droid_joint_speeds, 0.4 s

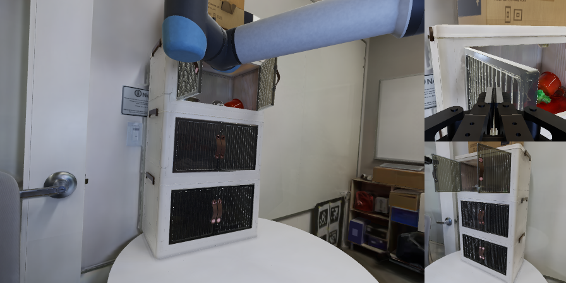R joints -154 -59 64 -184 -146 0, 701 260 749, 86 -51 0, -51 -86 0, 1. Camera 148 546 456, 83 -56 -2, -56 -83 6

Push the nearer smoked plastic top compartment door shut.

[-0.13, -0.11, 0.17, -0.05, 0.24, 0.01, 1.00]
